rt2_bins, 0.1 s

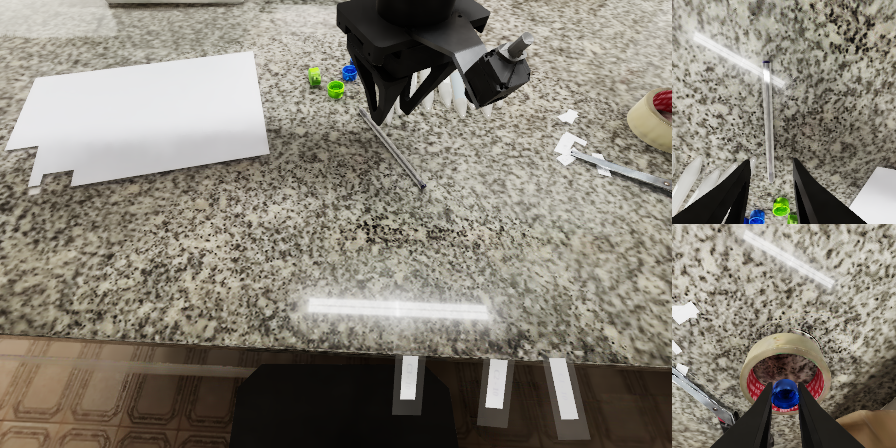R 522 -372 58, -1 -1 -100, 41 -91 0, 20. L 475 -30 55, 1 1 -100, -47 88 0, 32. Base. Camera 220 27 258, 50 0 -87, 1 -100 1

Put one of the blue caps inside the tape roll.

0 128 128 128 128 128 128 255 128 127 128 128 128 128 172 128 128 128
